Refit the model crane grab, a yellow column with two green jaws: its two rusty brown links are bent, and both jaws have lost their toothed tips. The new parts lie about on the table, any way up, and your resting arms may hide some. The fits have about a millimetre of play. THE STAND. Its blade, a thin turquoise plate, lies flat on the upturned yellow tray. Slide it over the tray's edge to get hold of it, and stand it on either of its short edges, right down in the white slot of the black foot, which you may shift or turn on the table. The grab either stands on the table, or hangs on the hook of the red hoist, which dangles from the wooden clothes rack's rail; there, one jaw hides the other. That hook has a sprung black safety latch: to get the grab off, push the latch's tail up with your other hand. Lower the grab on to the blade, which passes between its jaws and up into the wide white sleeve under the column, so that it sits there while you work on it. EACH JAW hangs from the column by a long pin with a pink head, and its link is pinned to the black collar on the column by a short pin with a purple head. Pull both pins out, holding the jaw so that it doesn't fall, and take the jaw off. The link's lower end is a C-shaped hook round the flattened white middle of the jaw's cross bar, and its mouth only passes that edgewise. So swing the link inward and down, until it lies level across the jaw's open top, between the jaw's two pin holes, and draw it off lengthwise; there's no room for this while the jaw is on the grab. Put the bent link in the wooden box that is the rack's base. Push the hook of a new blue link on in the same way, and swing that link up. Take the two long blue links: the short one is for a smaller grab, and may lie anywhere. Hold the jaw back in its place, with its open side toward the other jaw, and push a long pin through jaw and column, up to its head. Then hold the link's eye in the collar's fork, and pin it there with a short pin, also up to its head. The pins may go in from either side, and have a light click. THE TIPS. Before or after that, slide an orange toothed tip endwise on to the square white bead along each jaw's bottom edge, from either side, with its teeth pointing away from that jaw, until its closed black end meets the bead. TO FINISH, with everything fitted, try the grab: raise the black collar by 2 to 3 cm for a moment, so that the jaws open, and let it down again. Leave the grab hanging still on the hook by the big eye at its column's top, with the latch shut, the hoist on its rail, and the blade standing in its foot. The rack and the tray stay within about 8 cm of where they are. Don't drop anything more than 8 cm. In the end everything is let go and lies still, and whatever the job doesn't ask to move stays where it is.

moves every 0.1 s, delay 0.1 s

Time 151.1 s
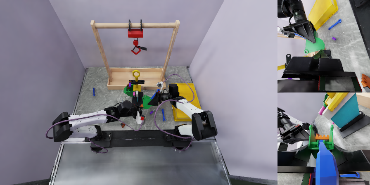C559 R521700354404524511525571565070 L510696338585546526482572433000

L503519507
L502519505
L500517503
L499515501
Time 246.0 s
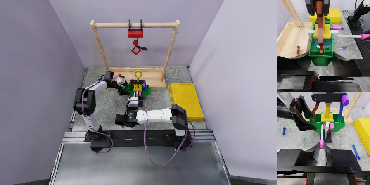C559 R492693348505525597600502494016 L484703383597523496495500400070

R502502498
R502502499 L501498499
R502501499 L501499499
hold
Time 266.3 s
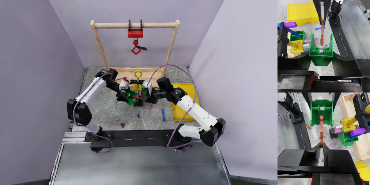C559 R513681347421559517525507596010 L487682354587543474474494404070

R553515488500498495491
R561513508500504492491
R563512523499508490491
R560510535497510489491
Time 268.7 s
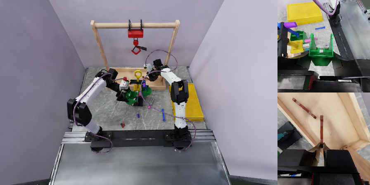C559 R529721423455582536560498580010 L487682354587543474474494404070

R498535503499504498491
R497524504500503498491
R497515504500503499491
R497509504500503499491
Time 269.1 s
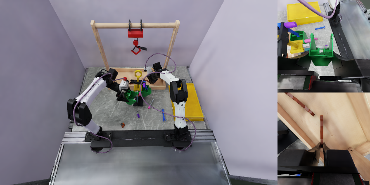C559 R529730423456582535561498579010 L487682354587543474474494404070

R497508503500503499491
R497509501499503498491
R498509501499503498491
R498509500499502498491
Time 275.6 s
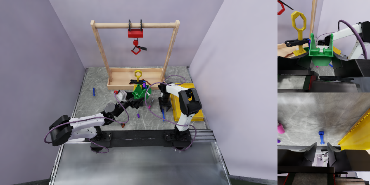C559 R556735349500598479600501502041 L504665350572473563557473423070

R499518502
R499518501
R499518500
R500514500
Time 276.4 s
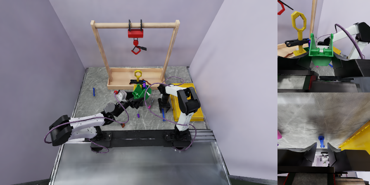C559 R556739349500598479600501502041 L504665350572473563557473423070

R500507500
R500506500
R500504500
hold
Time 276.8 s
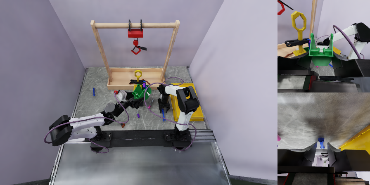C559 R556741349500597477600500502041 L504665350572473563557473423070

hold
hold
hold
hold
R500500500499499500460 L505504500497500496490
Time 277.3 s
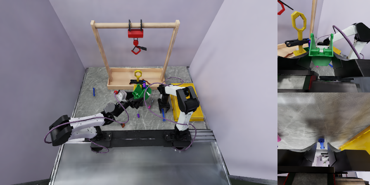C559 R555741349500598478600500502041 L504665350572473563557473423070

R500500500499500499460 L511508500494499492490
R501498496497500499471 L510508500494499492490
R503495492496500498490 L507509502495499495490
R504484488494500498490 L500503503497499496490
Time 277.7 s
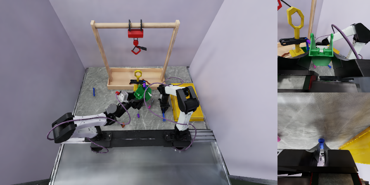C559 R556741349500597477600500502011 L507667349572472564556469423070

R505473486493500497490 L498497503499499496490
R503457489493499498490 L499500503498499497490
R501442496496499500490 L500502502
R494427511503501507490 L500503502
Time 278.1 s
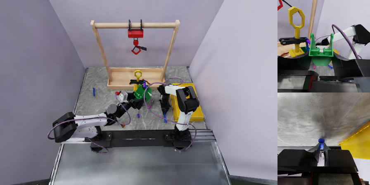C559 R557737345503595469600498503011 L506666349570470564556467424070

R490418519508502512490 L501505502
R490411518514507518490 L501504501
R491409514518511523490 L501504500
R487409511521513526490
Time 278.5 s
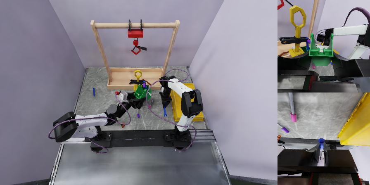C559 R554717353493598480600507502011 L506666350569471566556465425070

R480408513523513528490
R470410519524511528490
R465412522524511529490
R463413525524512529490
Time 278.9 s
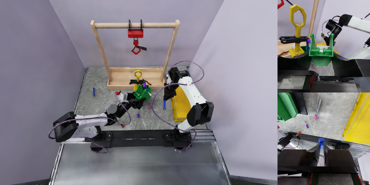C559 R550693358470595506595530497011 L506667350570471566556465425070

R462410527525513529490
R462406528527514530490
R461401532530513530490
R461399532532513531490
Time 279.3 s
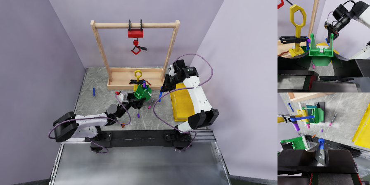C559 R542672365453584528586550494011 L506667350570471566556465425070

R460396532533511531490
R462407527532510529490
R464416522530508526490
R466449507522505520490
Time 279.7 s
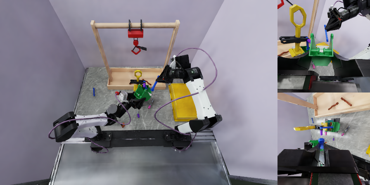C559 R531652373441563551573568500011 L506667350570471566556465425070

R470481496515504515490
R474502487509503510490
R477502484508503508490
R480489488510503508490
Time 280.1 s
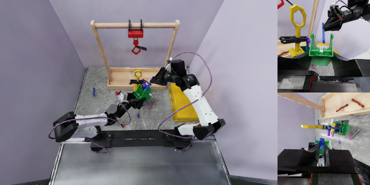C559 R522654369437555554567574504011 L506667350570471566556465425070

R483483490511503509490
R490478497510503509490
R495476503509504508490
R497474507509503508490
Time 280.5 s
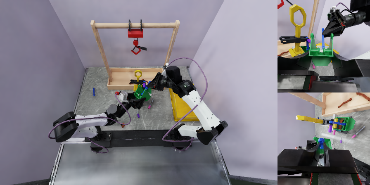C559 R517658363436554554567574506011 L506667350570471566556465425070

R498475507509503508490
R497475505508502508490
R498476504508502507490
R498478503507501506490
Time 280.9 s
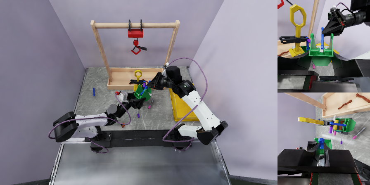C559 R517656364436552557566575506011 L506667350570471566556465425070

R499482503506501505490
R498488502504500503490
R499493502
R499498501
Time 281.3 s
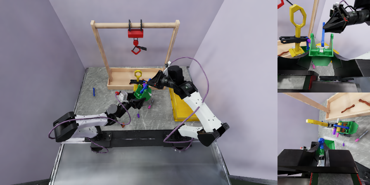C559 R516652365434545560562578509012 L506667350570471566556465425070

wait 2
R499501500
R497502499
R496503498
R495504497
R495505498499499500490
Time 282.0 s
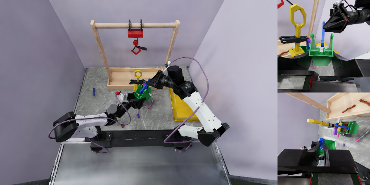C559 R516651364434545560562578510012 L506667350570471566556465425070

R495506498
R495508498499499499490
R495510497
R496510498
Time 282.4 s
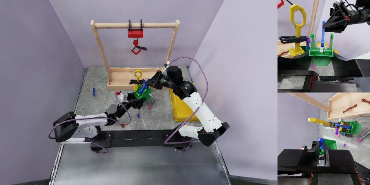C559 R514651364433544559561578511012 L506667350570471566556465425070

R498511499
R500511500
R500511500497500498490
R500511500497500498490
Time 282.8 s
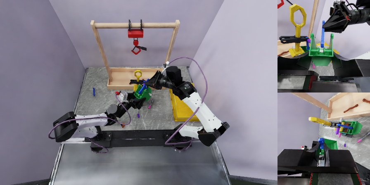C559 R514651363432544559561578512012 L506667350570471566556465425070

R500510499497500498490
R500510500
R500509500
R499509499
R498508497
R497508496
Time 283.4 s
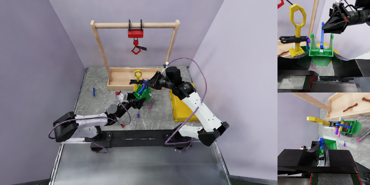C559 R513653363433545559562578511012 L506667350570471566556465425070

R496505495
R498502496
R500499498
R501497500
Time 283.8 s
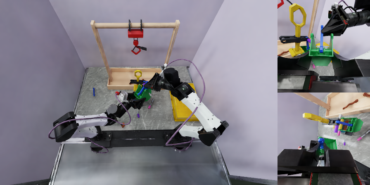C559 R512655362433548557563577509012 L506667350570472566556465425070

R502496500
R502496500
R502496500
R502496500
R502496500
R501496500
R501497500
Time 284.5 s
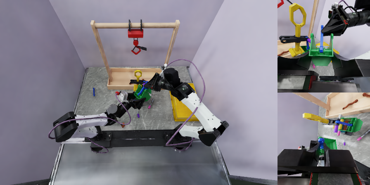C559 R512655362433547558563577509012 L506667350570472566557465425070

R500498500
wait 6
R499500499
R498501498
R497502497
R497503496
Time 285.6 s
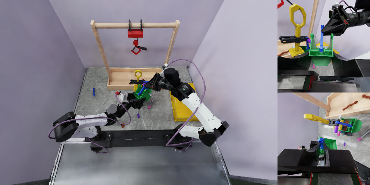C559 R512655362433546558563577510012 L506667350570471566556465425070

R496505495
R497505495
R497505497
R499503498
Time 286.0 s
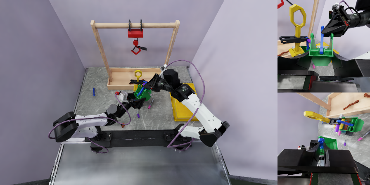C559 R511655361433546558563577511012 L506667350570471566556465425070

R499503499
R499504499
R499503499
R499503499
R499503498
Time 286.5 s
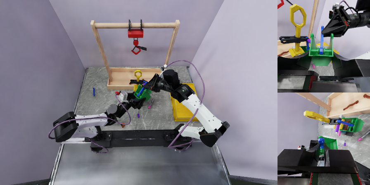C559 R511655361433546559563577511012 L506667350570471566556465425070

R499503499
R500503499
R499502499
R499503499
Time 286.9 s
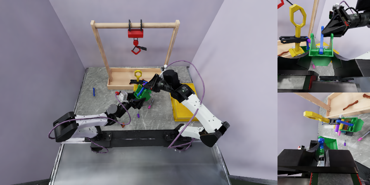C559 R511655361434546559563577510012 L506667350570471566556465425070

R499502499
R500502499
R499502499
R500502499
R500502499
R500502499
R499502499
R500502499
R500502499
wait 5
R502503500504498492490
R504506501508497484490
R501501501513494478490
R498496501516492474490 L500496500
R496492500518491472490 L499494500
R496491499519490471490 L499493500
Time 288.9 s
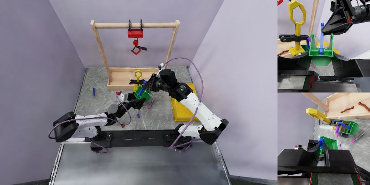C559 R509655360438549560573565522012 L507669350570473566557466425070

R495491498519490471490 L499493500
R495491498519490470490 L500494499
R495490498520490470490 L500494499
R495489499520491471490 L500494499
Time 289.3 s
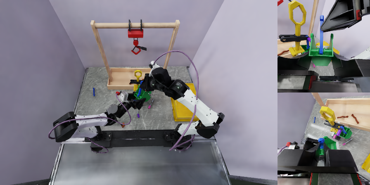C559 R505651358443553562582541540012 L507668350570473566557465425070

R495491498520491471490 L500495500
R494492497521491472490 L500497500
R491493495520490474490 L500498500
R488494492519489476490
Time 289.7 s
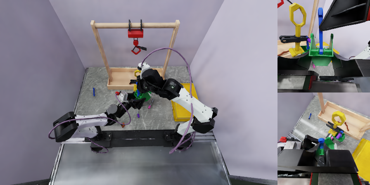C559 R500649355448555566582511556012 L506668350570472566556465425070

R487495491517490477490
R486497490516490479490
R489497492513492484490
R492497494509494489490
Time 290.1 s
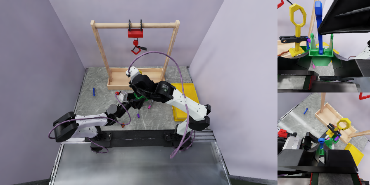C559 R495649352453555569574483564012 L506667350570471566556465425070

R495496497505497494490
R497495499502499497490
R498495500
R498494501
